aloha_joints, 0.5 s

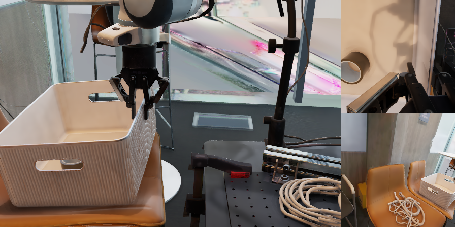R joints -44 31 12 -120 -10 151 -117, 497 -294 143, 2 3 -100, -100 -2 -2, 25. Camera 328 545 506, 11 -91 -39, -99 -12 0
[-0.767, 0.543, 0.214, -2.101, -0.168, 2.634, -2.037, 0.30]

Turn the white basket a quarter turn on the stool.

[-0.769, 0.508, 0.216, -2.111, -0.166, 2.590, -2.029, 0.39]
